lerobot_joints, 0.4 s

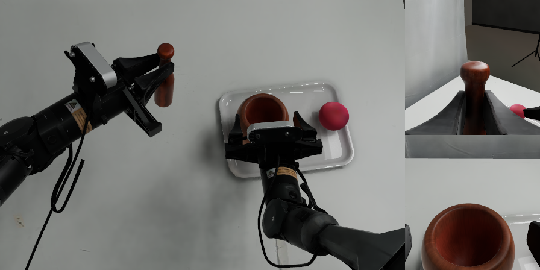R joints 46 94 -27 55 -46 -26, 352 -173 134, 92 0 -40, 1 -100 1, 100. L joints -19 87 -58 62 -30 -54, 364 6 326, 58 -80 -14, -81 -59 1, 17. Camera -6 -38 973, 37 -2 -93, -5 -100 0
{"right_j1.pos": 46.1, "right_j2.pos": 93.7, "right_j3.pos": -27.0, "right_j4.pos": 55.4, "right_j5.pos": -46.0, "right_j6.pos": -26.2, "right_grip.pos": 100, "left_j1.pos": -19.5, "left_j2.pos": 86.8, "left_j3.pos": -57.5, "left_j4.pos": 61.7, "left_j5.pos": -30.4, "left_j6.pos": -53.8, "left_grip.pos": 17}

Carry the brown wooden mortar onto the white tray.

{"right_j1.pos": 39.5, "right_j2.pos": 78.7, "right_j3.pos": -24.5, "right_j4.pos": 57.9, "right_j5.pos": -31.0, "right_j6.pos": -38.6, "right_grip.pos": 100, "left_j1.pos": -27.0, "left_j2.pos": 95.7, "left_j3.pos": -65.1, "left_j4.pos": 52.9, "left_j5.pos": -27.0, "left_j6.pos": -46.2, "left_grip.pos": 0}
